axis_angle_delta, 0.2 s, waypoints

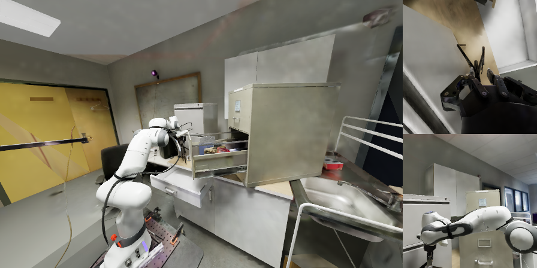R 723 301 223, 23 -7 -97, -90 35 -24, 46. Camera -172 -558 637, 81 54 -23, 54 -84 -4

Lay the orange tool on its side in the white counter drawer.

position: -0.9 0.3 3.5; rotation: 0.42 0.37 -0.83 0.3
